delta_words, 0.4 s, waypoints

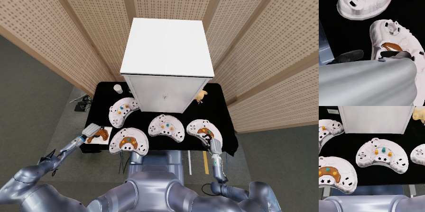R 376 814 34, -50 78 39, 42 -17 89, 34, tips 5 99 112, -7 129 139, -14 88 86, -30 82 72, -47 87 67. L -486 844 91, 14 98 -16, 27 12 96, 48, tips -13 101 122, -5 139 141, 8 84 88, 24 83 75, 41 91 65. Camera 901, 2 93 37, 100 -2 0

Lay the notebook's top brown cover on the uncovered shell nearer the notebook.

R open 5t500500500i500500500l500500500 L up 12 away 1 tipaway 0 close 48
